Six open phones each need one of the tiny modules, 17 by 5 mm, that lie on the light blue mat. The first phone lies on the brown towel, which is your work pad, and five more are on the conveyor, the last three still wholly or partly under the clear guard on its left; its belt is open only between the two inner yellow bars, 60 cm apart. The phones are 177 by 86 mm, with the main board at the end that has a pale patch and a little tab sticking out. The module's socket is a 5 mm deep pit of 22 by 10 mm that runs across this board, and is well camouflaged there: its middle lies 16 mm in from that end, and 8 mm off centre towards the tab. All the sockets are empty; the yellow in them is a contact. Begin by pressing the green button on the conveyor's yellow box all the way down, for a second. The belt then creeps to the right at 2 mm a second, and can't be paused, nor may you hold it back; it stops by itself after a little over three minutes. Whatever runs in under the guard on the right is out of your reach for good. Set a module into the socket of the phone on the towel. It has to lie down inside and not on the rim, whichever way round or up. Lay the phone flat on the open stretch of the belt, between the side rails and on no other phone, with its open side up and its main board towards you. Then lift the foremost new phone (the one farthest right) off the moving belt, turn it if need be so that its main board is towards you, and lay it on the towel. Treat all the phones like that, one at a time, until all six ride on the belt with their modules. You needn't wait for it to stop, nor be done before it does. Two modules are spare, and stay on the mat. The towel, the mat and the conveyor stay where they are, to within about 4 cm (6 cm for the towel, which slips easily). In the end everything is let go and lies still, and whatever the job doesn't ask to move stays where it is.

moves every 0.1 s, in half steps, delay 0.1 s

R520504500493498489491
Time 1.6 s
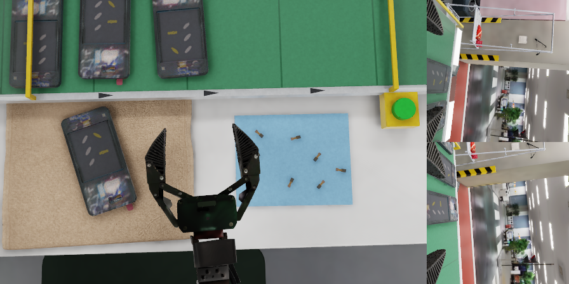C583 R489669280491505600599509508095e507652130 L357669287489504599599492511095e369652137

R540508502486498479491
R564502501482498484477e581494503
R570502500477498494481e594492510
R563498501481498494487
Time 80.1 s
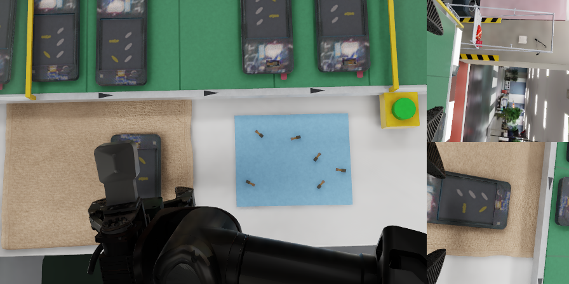C583 R468702252495594533599500516094e551619212 L357669287489504599599492511095e369652137

R560478534500478500493
R565484537500478498477
R568490537498476498479
R565492537498480498484
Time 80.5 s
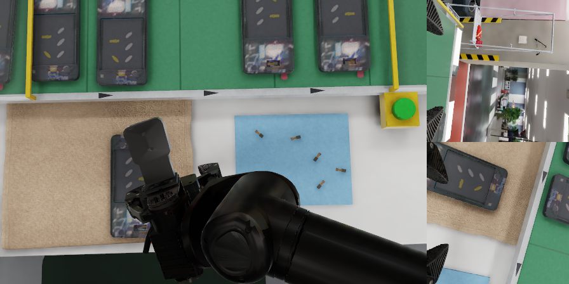C583 R479698258488595530594501534079e560609210 L357669287489504599599492511095e369652137

R565496537498480496468
R565500537498476496474
R564500535498480496480
R564506533496480496478
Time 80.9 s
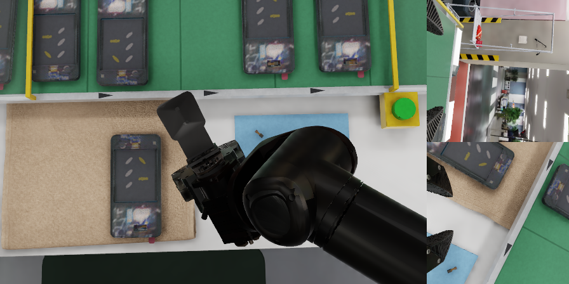C583 R491697264485596525587501550047e563602210 L357669287489504599599492511095e369652137

R566510533493476495483
R562510529495480494488
R549512527495484494492
R542518519493486495495
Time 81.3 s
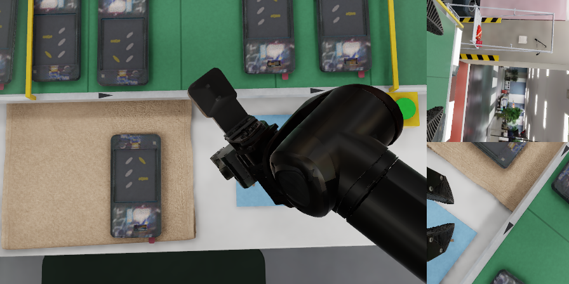C583 R503699270484597519577500563029e563599211 L357669287489504599599492511095e369652137

R536516518495488494500
R530512513497490494500
R521510508498492496500
R517508506498494498500
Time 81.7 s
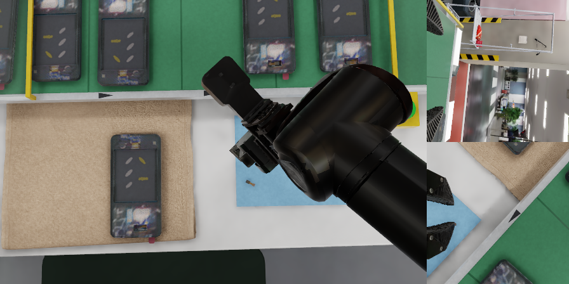C583 R509702273485598515571500570026e561598213 L357669287489504599599492511095e369652137

R517508506498496498500
R515508506498496498500
R513508505498494498500
R515508504498494496500
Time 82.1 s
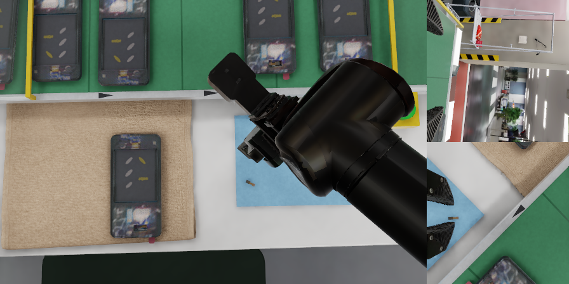C583 R512703275486598513569500573026e561597214 L357669287489504599599492511095e369652137

R515508506
R508504503
R504502502
hold
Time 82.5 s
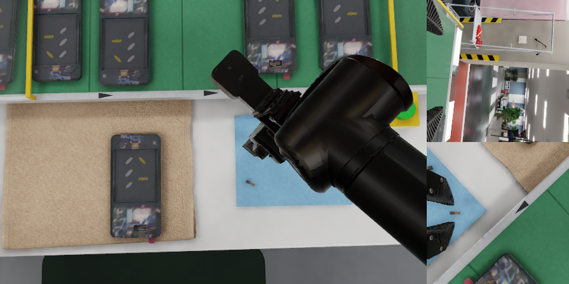C583 R514704275487598512567500574026e560597214 L357669287489504599599492511095e369652137

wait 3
R500510500500498500493
R500514500500498500493
R500512496498500500494
R500512496498500500493
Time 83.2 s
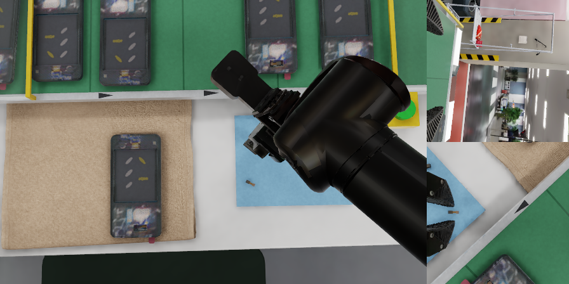C583 R514705276487598512567500575021e560597215 L357669287489504599599492511095e369652137

R498516498500500500494
R500516498
R502514498
R502512500
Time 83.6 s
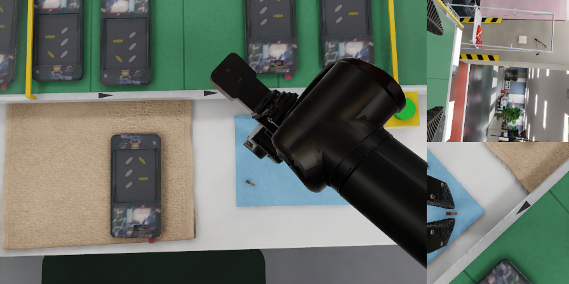C583 R514707276487598512567500575015e559598215 L357669287489504599599492511095e369652137

R502508498500500500485
R502504498500500500485
R500502498500500500491
hold
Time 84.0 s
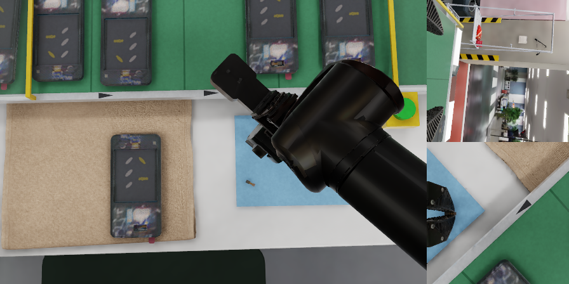C583 R514708276487598512567500575004e559599215 L357669287489504599599492511095e369652137

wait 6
R491488493500496502497
R482474486500492502497
R463460474505484506497
R448454464507478507497
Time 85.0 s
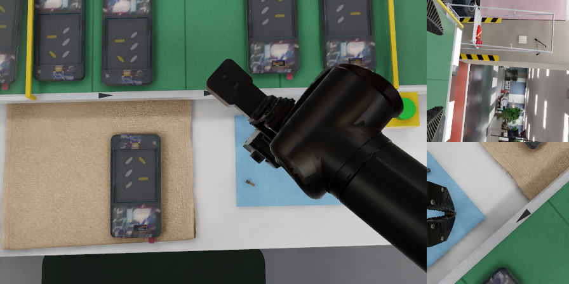C583 R511706273485598512563500577004e560598214 L357669287489504599599492511095e369652137

R443462458505476508497
R443472460505476506497
R449480461502480504497
R447486460502480502497
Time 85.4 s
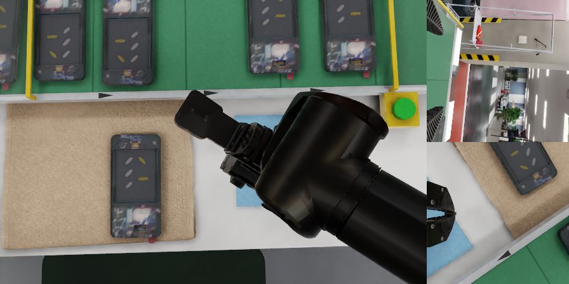C583 R500699265479597512550500586004e563595211 L357669287489504599599492511095e369652137

R445490458502476502497
R443494456500476502497
R443496458500478502497e485516512
R443498456500476500497e482518516
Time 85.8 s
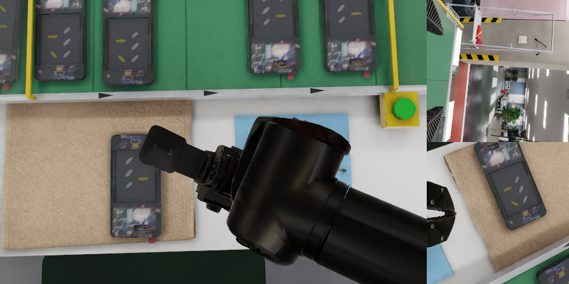C583 R490698256476597510537500593004e562595213 L357669287489504599599492511095e369652137

R441498454498476500497
R441500456500476498497
R443502456500476498497
R445504456498478498497
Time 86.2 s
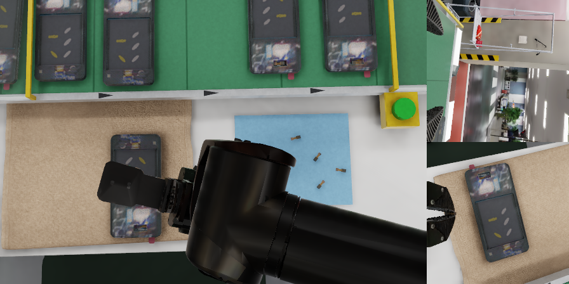C583 R478698248476597505521500598004e557598217 L357669287489504599599492511095e369652137

R456506463500480496497
R462508468499484494497
R469508473499486494497
R473506479500488496497
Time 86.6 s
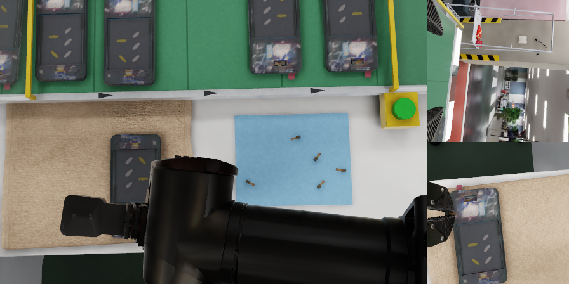C583 R469699240478598502508500600004e550600222 L357669287489504599599492511095e369652137

R483504488500492496497
R485504490500494496497
R487504493
R489504493500496498497
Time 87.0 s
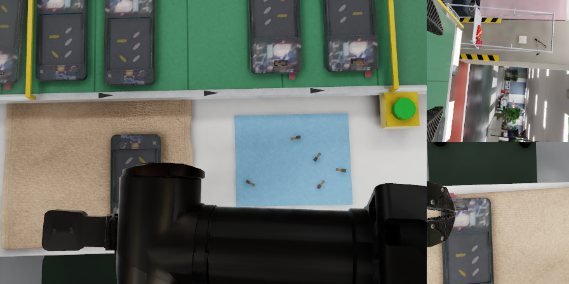C583 R465700237480598500502500600004e545601225 L357669287489504599599492511095e369652137

R489504493500496496497
R489504493500494496497
R487502493e479488514
R494502497e487484511
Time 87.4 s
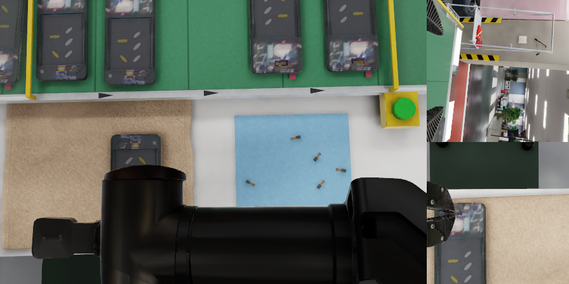C583 R463701235482598499499501600004e542602227 L357669287489504599599492511095e369652137

hold
R502500504
hold
hold
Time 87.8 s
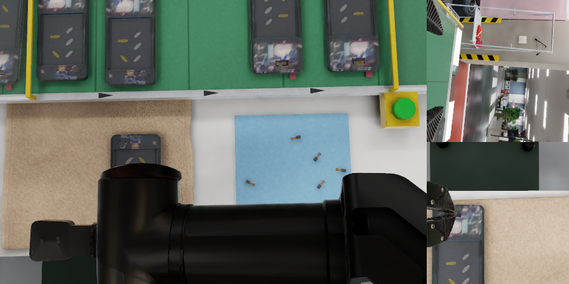C583 R463701235482598499499501600004e540600228 L357669287489504599599492511095e369652137

hold
hold
R498504500
R498508500
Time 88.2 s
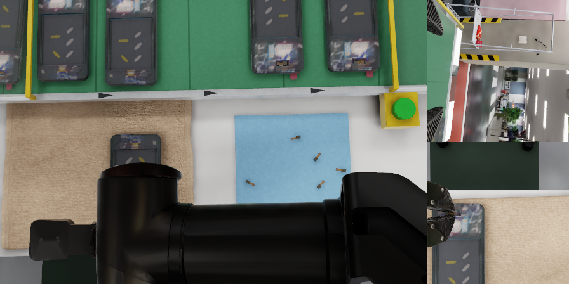C583 R463701235482598499499501600004e540600228 L357669287489504599599492511095e369652137

R498512500
R500514498
R500512498
R500508498
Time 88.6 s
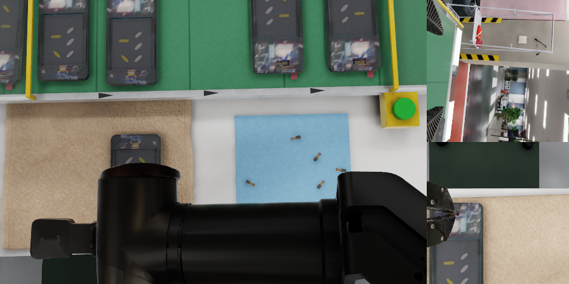C583 R462703235482598500499500600004e540601228 L357669287489504599599492511095e369652137

R500504498e494494505
Re496492504
hold
hold
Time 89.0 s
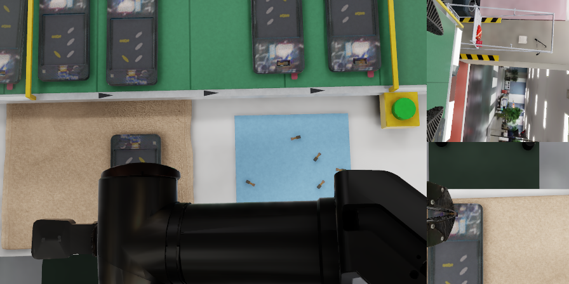C583 R462704235482598499499501600004e539601229 L357669287489504599599492511095e369652137

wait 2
R500500500502498500514
R500500500502498500508
R500500498500500500505
hold
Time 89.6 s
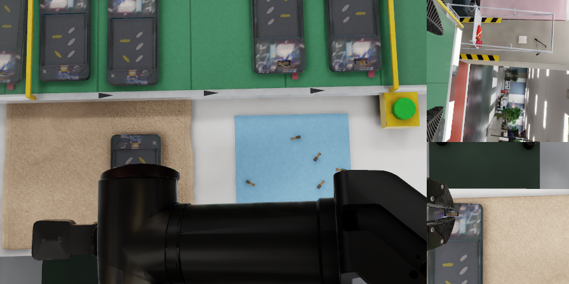C583 R462704235482598500498500600011e539600229 L357669287489504599599492511095e369652137

hold
hold
R500494502
R500488502500504502500
R496482504501512510516
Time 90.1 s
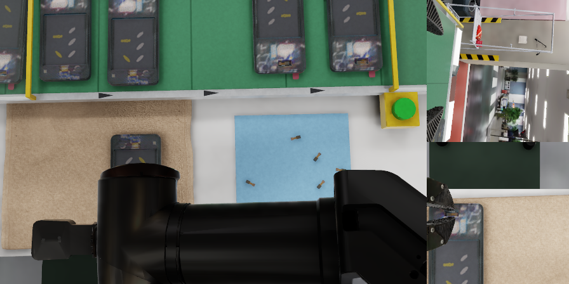C583 R462703235482598500499500600011e540600228 L357669287489504599599492511095e369652137

R499480506500518514516
R499484506500524518530
R495488511502530520523
R499494506502534514527
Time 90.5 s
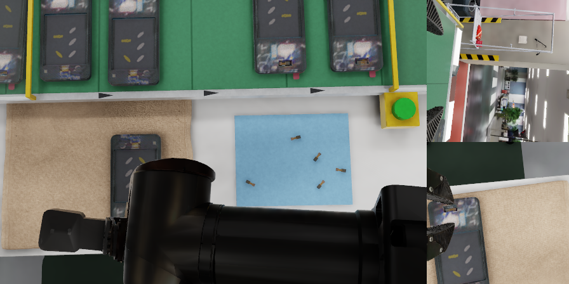C583 R462700237472596504514499599033e547601224 L357669287489504599599492511095e369652137

R496496504501536510518
R494498505499538506518
R499500506498540502512
R501502508500540500514
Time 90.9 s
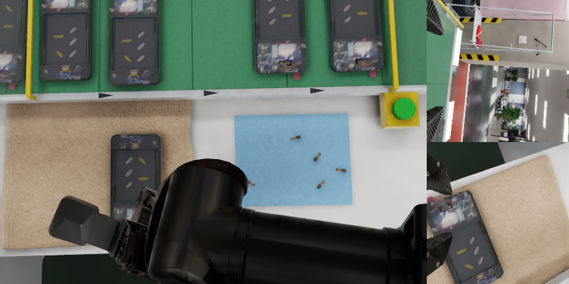C583 R461699239469594514539500592058e552606219 L357669287489504599599492511095e369652137

R501504506500540500510
R501504506498540502514
R501504506498540502511
R503504506498540500515e500534482
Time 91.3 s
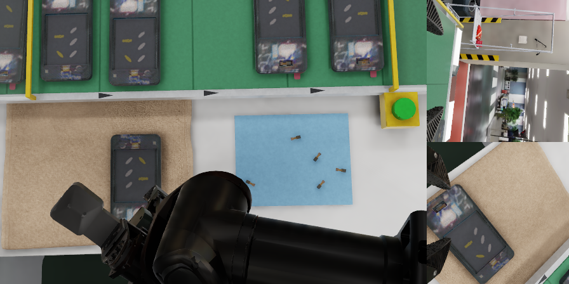C583 R461699241474594523564500576073e552610216 L357669287489504599599492511095e369652137

R500504502498540500511e498536482
R496502502498540500513
R494502501498538500509
R494506503500538502508
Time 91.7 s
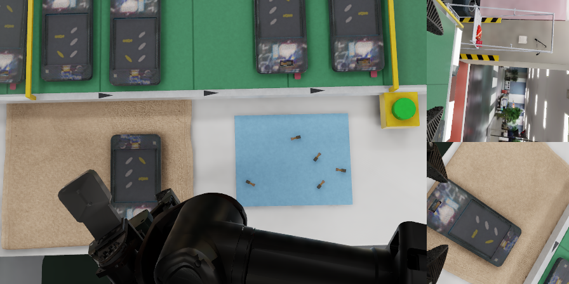C583 R461699243482594529584499554088e552617213 L357669287489504599599492511095e369652137

R496508502500538502505
R496510500498538500500
R494510503498538502500
R496512502498538502500
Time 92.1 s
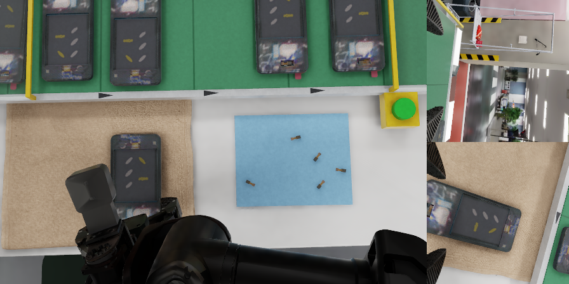C583 R461700244491594533596500528094e549623211 L357669287489504599599492511095e369652137

R498512504498538500500
R496510502498528500500
R498508502500520500500
R500506502500512500500e493498507
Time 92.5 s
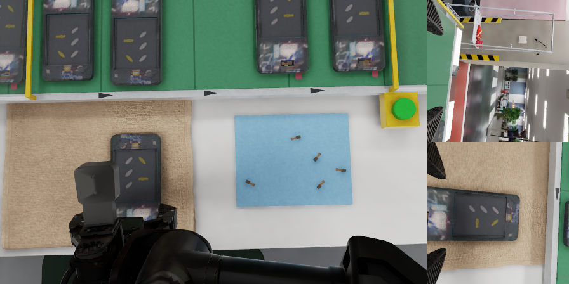C583 R460702245498594534600500505094e546628210 L357669287489504599599492511095e369652137

Re497492510
hold
hold
hold
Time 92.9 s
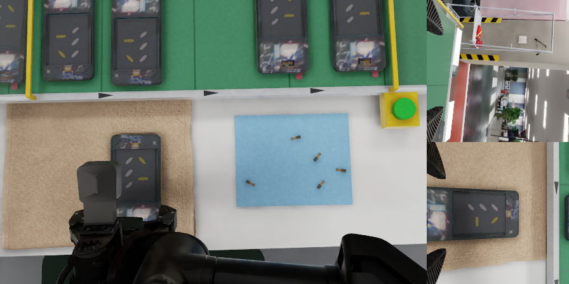C583 R460703245500594534600500502094e545628210 L357669287489504599599492511095e369652137

R500512504
R501524508
R503534512
R503538512
R505532509e495494511
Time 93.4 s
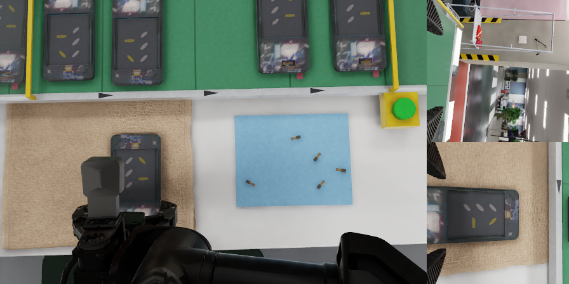C583 R460707247499594534600501502094e544629211 L357669287489504599599492511095e369652137

R503524506e495490513
R503510506502498498476
R502504502500500500476
R500500502500500500479
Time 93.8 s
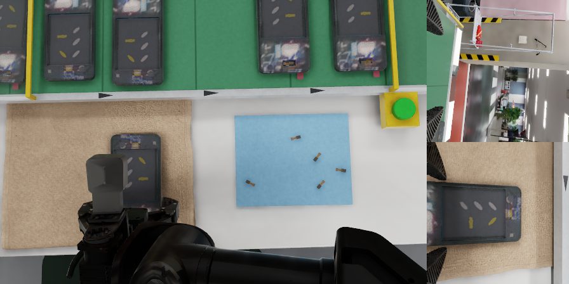C583 R460711248499594534600500502089e543628212 L357669287489504599599492511095e369652137

R502500502500500500485
R502500502500500500485
R502500502500500500485
R502478502
R502456502
R501432512
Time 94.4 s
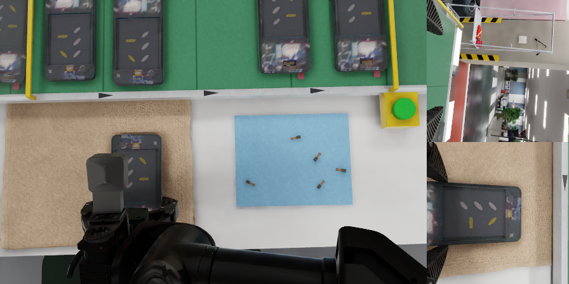C583 R461709248500594533600500502086e544627212 L357669287489504599599492511095e369652137

R506424521
R517438544
R525458558
R524474550e512456521
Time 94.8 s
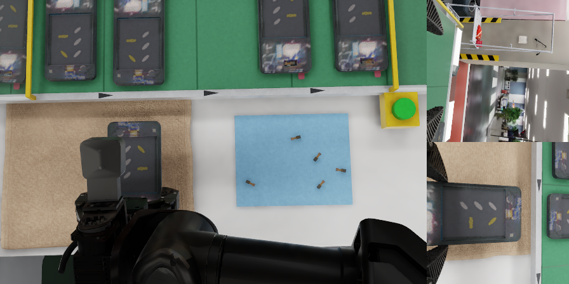C583 R463697253499594533600500503086e547621215 L357669287489504599599492511095e369652137

R524486554e508458519
R531496561
R540498572
R525496545
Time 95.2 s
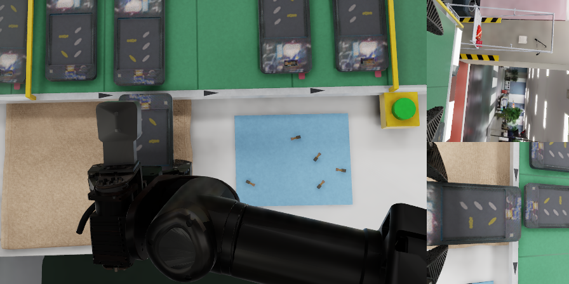C583 R468695264499594533600500503086e549614218 L357669287489504599599492511095e369652137

R523496546
R526498555
R536496572
R523496548
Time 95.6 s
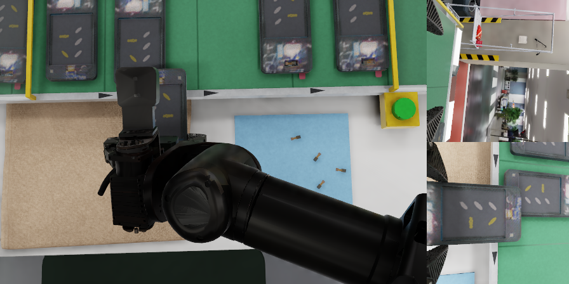C583 R474695275499594533600500503086e549610219 L357669287489504599599492511095e369652137

R521496546
R522496554
R534496571
R521496546
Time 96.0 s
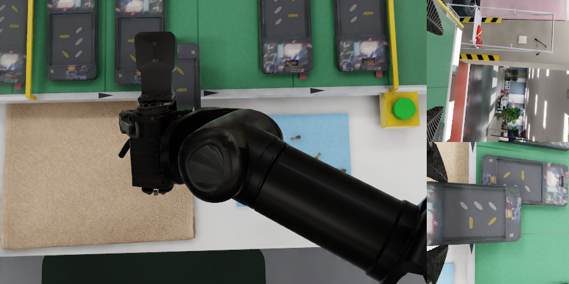C583 R479695285499594534600500503086e548608221 L357669287489504599599492511095e369652137

R521496544
R524498556
R536496570
R525496545
